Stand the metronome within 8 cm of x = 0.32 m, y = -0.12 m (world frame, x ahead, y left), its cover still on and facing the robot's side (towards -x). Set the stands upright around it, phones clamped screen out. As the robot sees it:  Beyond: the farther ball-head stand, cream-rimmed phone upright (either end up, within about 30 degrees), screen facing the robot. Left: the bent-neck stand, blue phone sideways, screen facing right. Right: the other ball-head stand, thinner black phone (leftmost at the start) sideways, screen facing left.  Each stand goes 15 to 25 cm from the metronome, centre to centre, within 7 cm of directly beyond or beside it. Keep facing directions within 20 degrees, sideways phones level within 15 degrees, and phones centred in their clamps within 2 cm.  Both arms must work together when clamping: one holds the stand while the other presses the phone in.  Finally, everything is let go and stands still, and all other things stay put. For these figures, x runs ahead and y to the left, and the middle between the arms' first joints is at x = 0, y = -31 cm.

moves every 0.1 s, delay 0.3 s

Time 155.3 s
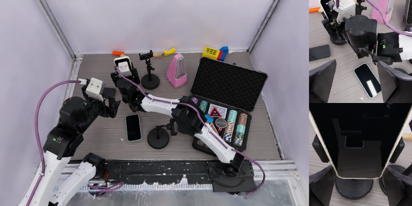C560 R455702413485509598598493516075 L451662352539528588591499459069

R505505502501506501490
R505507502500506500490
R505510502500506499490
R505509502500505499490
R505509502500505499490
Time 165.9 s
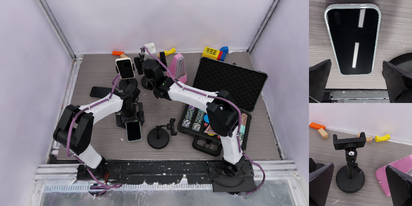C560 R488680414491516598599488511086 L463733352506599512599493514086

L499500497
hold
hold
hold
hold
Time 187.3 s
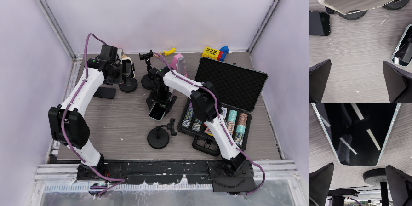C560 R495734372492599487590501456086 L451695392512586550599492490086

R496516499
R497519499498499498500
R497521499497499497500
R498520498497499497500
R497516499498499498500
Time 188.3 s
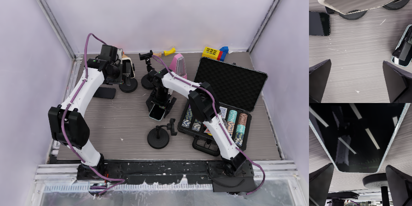C560 R495738371494599485590499456086 L451695392512586550599492490086

R497506501
R499504500
hold
hold
R500498501
R500499501
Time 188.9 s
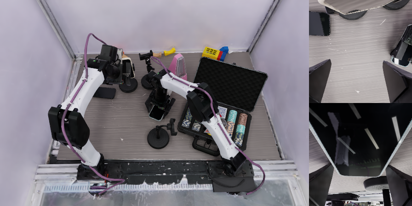C560 R494740371494599485590498457086 L451695392512586550599492490086

R500498501
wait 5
R500499501500500500460
R500499501500500500460
R500499500500500500460
R501499500500500500460
R501500500500500500460
R501500500500500500460
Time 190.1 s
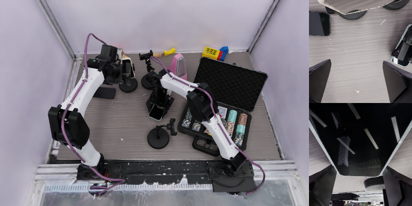C560 R494739371494599485590499457074 L451695392512586550599492490086

R501494500
R501489500
R501469500
R501451500
R502457499
R504471496
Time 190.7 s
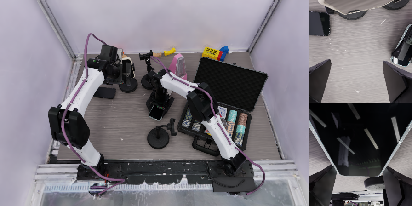C560 R493738372494599485590499457074 L451695392512586550599492490086

R508489491497500497490
R507493492497500498490
R504493495
R503494496
R503494497
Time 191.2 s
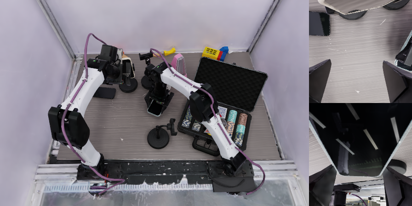C560 R493729372494599485590499457074 L451695392512586550599492490086

R502494498
R502494498
R501495498
R501495499
R500496500
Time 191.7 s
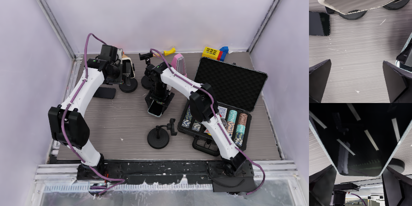C560 R493728372494599485590498457074 L451695392512586550599492490086

R500498500
hold
hold
hold
hold
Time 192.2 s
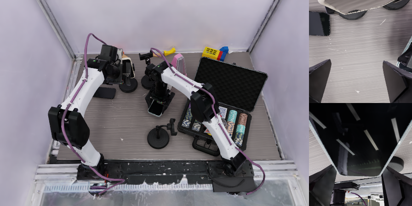C560 R494727372494599485590499457074 L451695392512586550599492490086

hold
R504486502503501502490 L508498491501505499484
R509472503507503504490 L515496483502511498484
R511461505510503506490 L520494477503515497488
R511452512513504508490 L526489470505519496500
R511452519515505509490 L531483469508522494500
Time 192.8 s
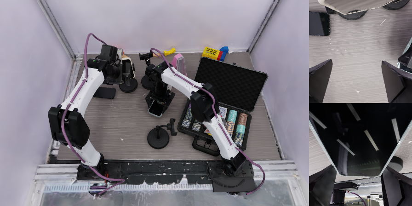C560 R494726371494599485590498457074 L450696392512586550599492490076

R512461519514505507490 L532482470508523494500
R509481515509504504490 L534484467508525493500
R504495513506502502490 L537486464507527493500
R499505511503501501490 L531490470506523494500
R498509510 L533488468506524494500
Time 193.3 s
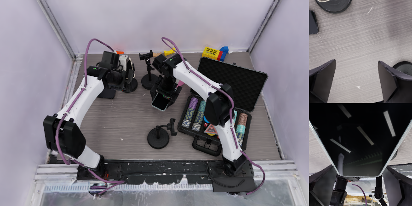C560 R500707371485599498588512454074 L457694383524583550595489472070

R498508510 L533487467507525493500
R497507510 L529490471505522494500
R498507510 L531488466506524494500
R499507507 L533487465507525493500
R499507505 L528491469505521494500
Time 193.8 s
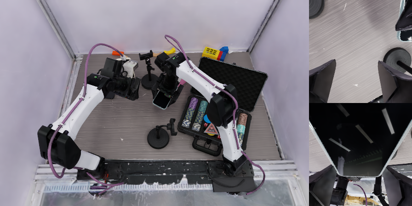C560 R500705372483599500587515454074 L468692372542579545583486446070

R499507503 L530490465506524493500
R499507501 L531488465506525493500
R499506500 L527491469505521494500
R499503499 L531489464506524493500
L531490463506525493500
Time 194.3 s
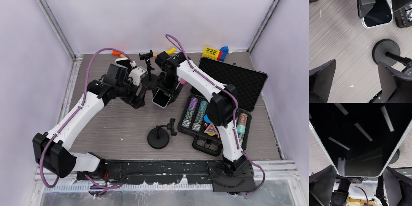C560 R500706374483598503587517453074 L475689364554575539570486430070

R500497500 L525492468505521494500
R500497500 L529490464505524493500
R499497499 L529490463506525492500
R500497499 L525492467505522493500
R500497500 L526492465505523493500
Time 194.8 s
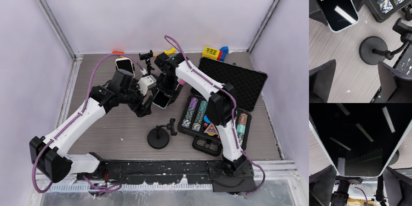C560 R500708374484599501587515453074 L485687354565570528551487415070

R500497500 L524492469505521493500
R500497500 L524493468505521493500
R500497500 L518494473503517494500
R500497500 L515498479502514496500
R500497499 L513501483500512497500
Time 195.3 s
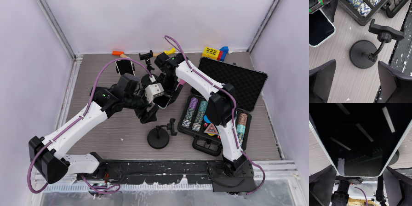C560 R500708374484599501587515453075 L493686346573566517531490405070

R500498500 L515505483499511498500
R500498500 L515507484498511499500
R500498500 L514508486498510499500
R500498500 L512508487498509499500
R500498500 L512506487498509499500
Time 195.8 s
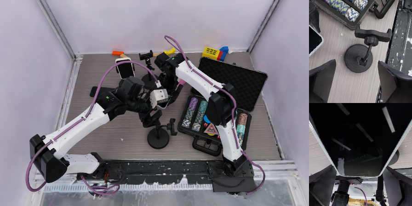C560 R500708374484599501587515453075 L498686342576564509519491402070

R500498500 L512506486498509499500
R500498500 L511505486498509499500
R499498500 L508502488499507498500
R499498500 L507499489499506497500
R499498500 L506498489499506497500
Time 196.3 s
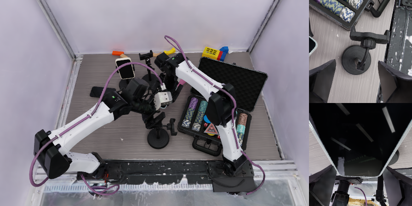C560 R500708374484599501587515453075 L500689341575566505515489402070

L505499489499506497500
L505499489499506498500
L504500490499505498500
L502500492499503499500
L501501496
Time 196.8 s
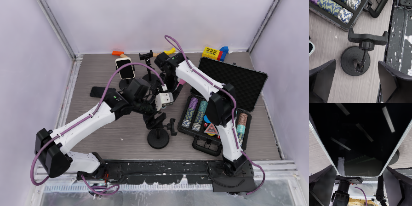C560 R500707374483599501587515453075 L501690340576565503513489401070

hold
hold
hold
L504507498499502502500
L510514495497504504500
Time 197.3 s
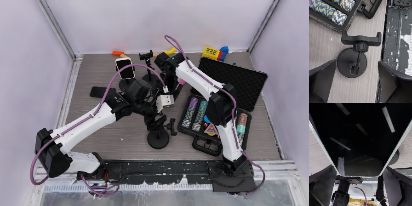C560 R500707374484599501587515453075 L502690338577564499509488401070

L513520495496505506500
L515524497495504507500
L514520500496503506500
L515515501497503505500
L512505503
L510498505
L506492506
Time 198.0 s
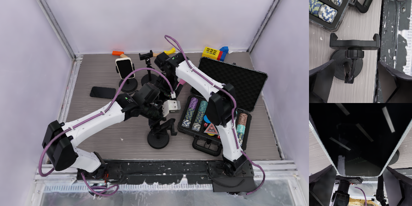C560 R500707374483599501587515453075 L506699335571570490504482402070

L506490506502499498500
L505491506502499498460
L505491506502499498460
L504492506502499499460
L503495504501499499468
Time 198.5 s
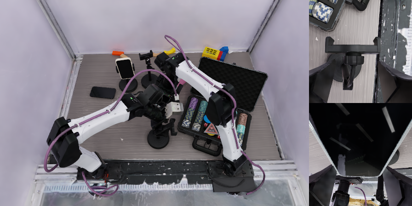C560 R500707374483599501587515453075 L507701334569571488503480402064

L502496504501499499470
L501496503501499499470
L501496503501500499470
L501491503
L501485502
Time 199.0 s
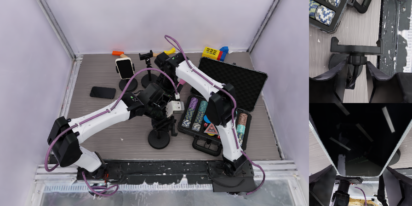C560 R500707374483599501587515453075 L508700335569571488503481402030

L501468501
L500453500
L498462499
L496479498
L492501495498500504490
L491509493497500505490
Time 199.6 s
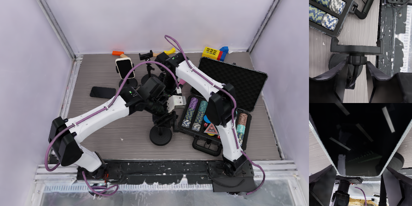C560 R500707374483599501587515453075 L510689337571569490503483402030

L494507496498500503490
L497505498
L498504499
L498503499
L498504499
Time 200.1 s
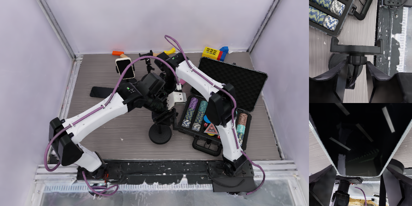C560 R500707374483599501587515453075 L509686336570570489503482402030

L498503499
L498503499
L499502499
hold
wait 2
L500498500
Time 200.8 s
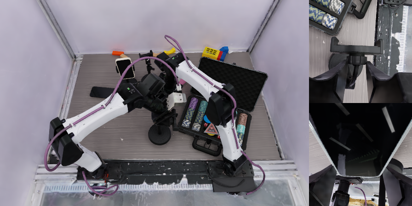C560 R500707374483599501587515453075 L509687336570571489503481402030

L500498501
L500498500
L500498500
L501498500
hold
L487499507503497499490
L473500514505495498490
L461500519507493498490
L468497518507494498490
L470496518505495498490
L470499517503496499490
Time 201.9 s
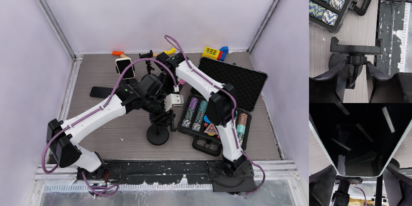C560 R500707374483599501587515453075 L505689336570571491505482402030

L461504519500495500490
L466503514499496500490
L467501509498498499490
L468500507497500498490
L463501509496499498490
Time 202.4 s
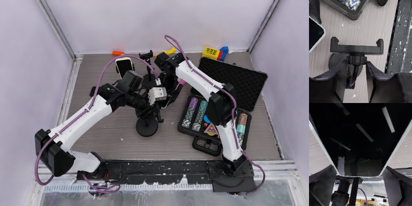C560 R500707374483599501587515453075 L489688347570571506518490402030

L469502506497500499490
L470502504497500498490
L470501504497501497490
L468500506496499496490
L464501509497498497490
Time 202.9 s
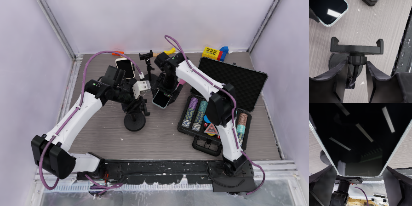C560 R500707374483599501587515453075 L477689353569571511525491403030

L465501508496499497490
L474499505496501496490
L475499508496501496490
L475497510498500496490
L483494508499501495490
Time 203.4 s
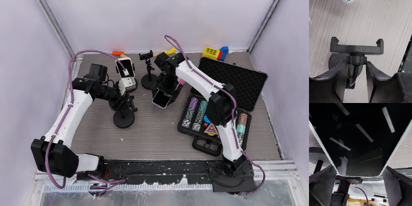C560 R500707374483599501587515453075 L461690359568572517532492406030

L483496508501500495490
L487498507502501495490
L490498506501501494490
L495505503496501494490
L502511500492502494490
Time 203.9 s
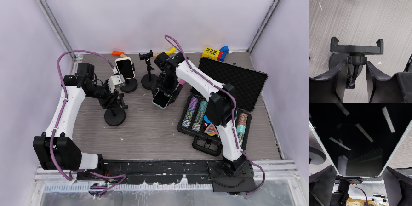C560 R500707374483599501587515453075 L451691363566572521536494407030

L506514498490502493490
L506514496489502493490
L506512495490501494490
L506512494490501494490
L506512494490501494490
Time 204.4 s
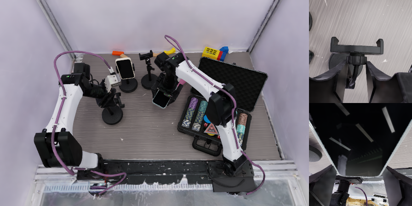C560 R500707374483599501587515453075 L447694365566572521537494407030

L506513494489501494490
L506513494489501494490
L506510493490501494490
L506507493492501494490
L506505492493500494490
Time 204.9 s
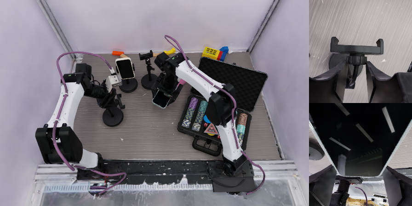C560 R500707374483599501587515453075 L447697366566573517536489407030

L506504492493500494490
L506504492493500494490
L506502493493500494490
L506502493493500494490
L504502493494500495490
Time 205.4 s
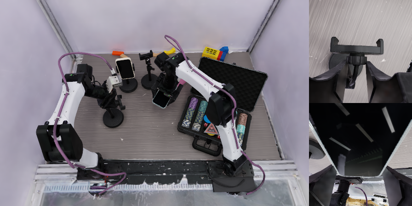C560 R500707374483599501587515453075 L447698365566573516536487408030

L503501494495500497490
L501500496497500498490
L501500497
hold
hold
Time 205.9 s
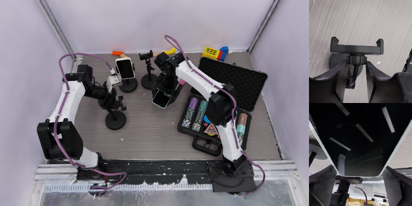C560 R500707374483599501587515453075 L449699364570570512535481408030

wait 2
R496501500505495504490 L499499501501500501540
R492502500510490508490 L499498501502500501540
R489503500515486512490 L499498501501500501538
R486502501517483515490 L498499501
R479501503519481517490 L497500501
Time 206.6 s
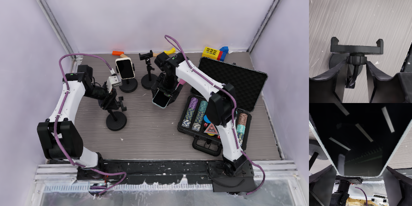C560 R500708374482598504588518455075 L449699364571569511535480408066

R475502505520479518490 L497500501
R474504505520478519490 L497500501
R474504505520478519490 L497500501
R474502506521478520490 L494496501503498502500
R473499506521478520490 L491491500506497503500
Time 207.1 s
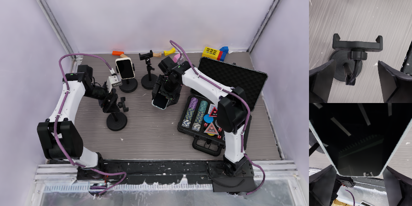C560 R498708373468594515590535474075 L450699364572569511534479408070

R473497506522478520490 L487485500508495503500
R473495506522478521490 L484481498509495503500
R473495505523478521490 L480476497508494503500
R474494504523477521490 L477472496507495503500
R475493505523478521490 L494473506509495499468
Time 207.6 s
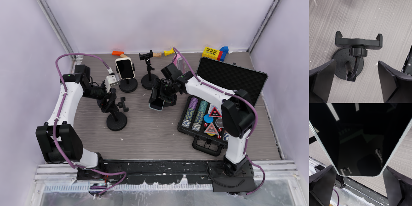C560 R494711372449583522585552501075 L448696364571568517537484408070

R476491505522479520490 L514476514511496496468
R479490504520482518490 L526483516510497493477
R479490503520482519490 L532497516504500493500
R480492502521480520490 L532513514497502493500
R480494502522479520490 L523517510495502494500
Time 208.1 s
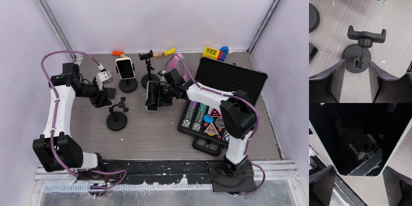C560 R488713372431569522572563529075 L444686366569566530543495410039

R480495502523478521490 L515516508495501496500
R480498502523478521490 L507511505496499497500
R481503501523477520490 L506506503498500498500
R482508499522477519490 L505507502498500498500
R483509498522477519490 L505507502
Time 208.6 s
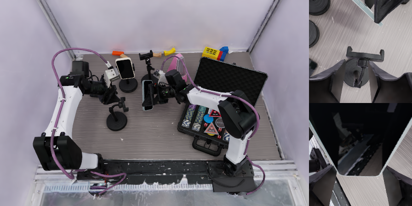C560 R483710372416550519552567553075 L452687369573562529541494409038

R484507496522477519490 L504507501
R485506495523477519490 L503506501
R486505494523477519490 L502503500
R486504494524478520490
R487502495524478520490
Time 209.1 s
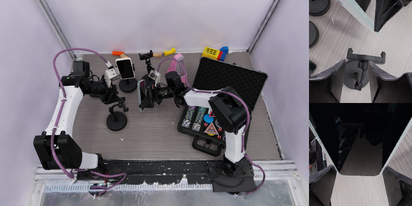C560 R476712372405529506523560577075 L453688370574561528542492409038

R487499497523480519490
R489494499521483517490
R489492499520485516490
R490493498518486515490
R490497497517487514490
